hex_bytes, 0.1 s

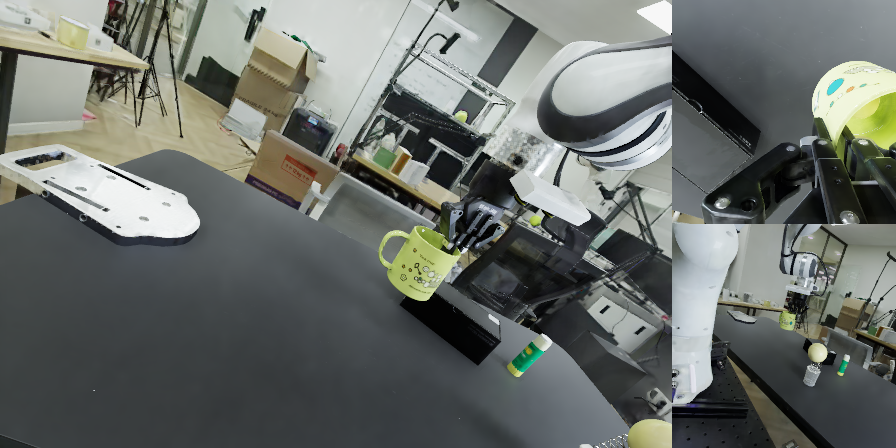R 301 154 499, 5 100 1, -95 5 -31, 7. Camera 343, 19 36 91, 88 -48 0

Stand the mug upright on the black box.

7E374B803806805807FFF
